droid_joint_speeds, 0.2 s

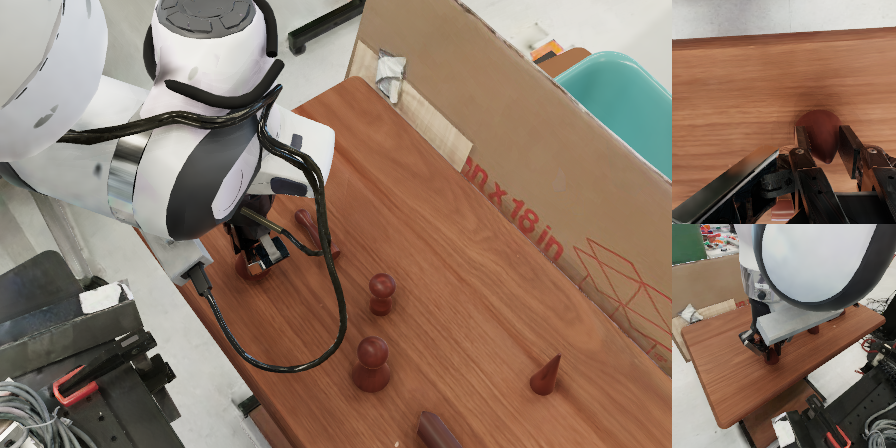R joints -4 27 18 -133 -22 157 34, 489 159 39, 0 1 -100, 0 100 1, 28. Camera 326 -242 769, 30 44 -85, 83 -56 0

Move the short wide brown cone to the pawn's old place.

[0.04, 0.07, -0.05, 0.02, -0.04, 0.05, 0.02, 1.00]
